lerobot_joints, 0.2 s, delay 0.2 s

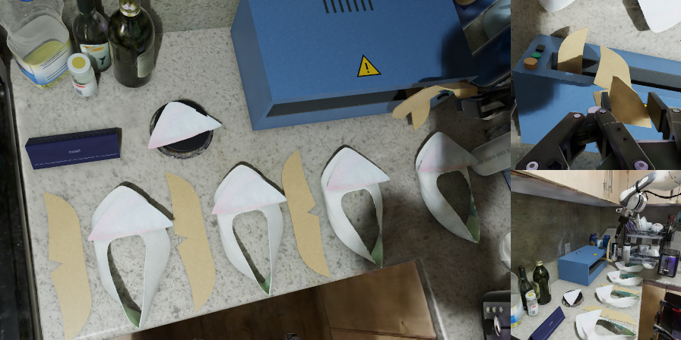R joints -32 15 -1 -101 19 129 -65, 607 -332 322, 33 9 -94, -35 94 -4, 41. Camera 301 203 953, 27 -23 -94, -6 -97 22
{"j1.pos": -31.9, "j2.pos": 15.0, "j3.pos": -1.0, "j4.pos": -101.1, "j5.pos": 18.7, "j6.pos": 128.5, "j7.pos": -65.1, "grip.pos": 46}

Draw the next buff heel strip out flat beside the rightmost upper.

{"j1.pos": -31.7, "j2.pos": 14.6, "j3.pos": -1.2, "j4.pos": -101.3, "j5.pos": 15.9, "j6.pos": 127.9, "j7.pos": -62.3, "grip.pos": 1}
